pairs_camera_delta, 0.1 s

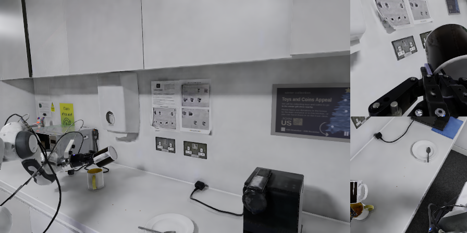R -417 219 1307, 98 -22 5, 14 42 -90, 7. Camera 562, -2 -99 -13

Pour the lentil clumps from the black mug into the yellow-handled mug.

position x=+13 y=+5 z=+1 rotation rx=+0.2 ry=+2.4 rz=+8.9 grip=-7
